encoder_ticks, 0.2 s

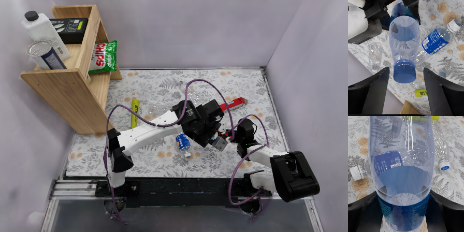R joints 13 73 14 41 -62 -31, 233 -104 115, 23 96 -15, 95 -18 27, 54. L joints -68 108 116 -75 -2 64, 200 -68 235, 19 -34 -92, -72 59 -37, 57. Camera -167 29 961, 51 1 -86, 0 -100 -1
2196,2874,2205,2511,1340,1690,54,1279,3279,3371,1195,2021,2778,57

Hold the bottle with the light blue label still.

2196,2874,2205,2511,1340,1690,13,1280,3271,3368,1199,2021,2780,56
